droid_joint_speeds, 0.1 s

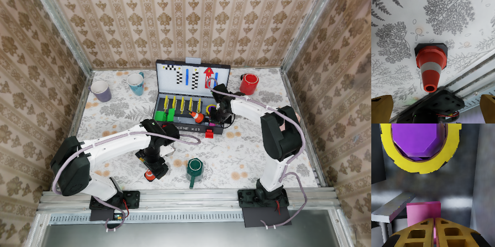R joints 22 105 70 -39 -4 33, 349 -134 48, 21 16 -96, -12 -98 -19, 0. L joints -57 84 59 -77 1 -7, 110 151 95, -15 16 -98, -72 -69 0, 77. Camera -159 8 901, 51 0 -86, -1 -100 -1

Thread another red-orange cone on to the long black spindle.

[0.01, 0.01, 0.01, 0.00, 0.00, 0.01, 0.99, 0.06, 0.04, -0.52, 0.48, -0.01, 0.06, 0.16]
